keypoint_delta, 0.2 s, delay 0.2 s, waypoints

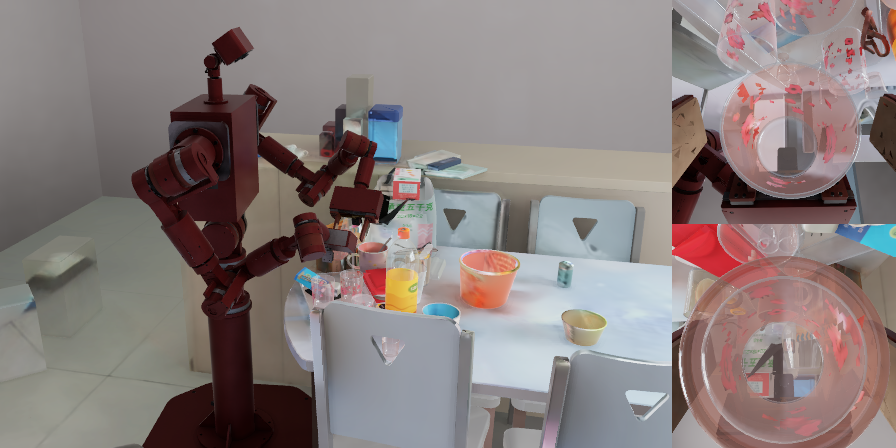R 6 702 1729, 28 56 78, -94 -1 34, 62. L 34 694 1809, -25 71 -66, 94 0 -35, 74. Camera 897, 0 34 94, 100 0 0

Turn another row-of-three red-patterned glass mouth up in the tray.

R501500500460499513537500485 L491504481500501500500500499
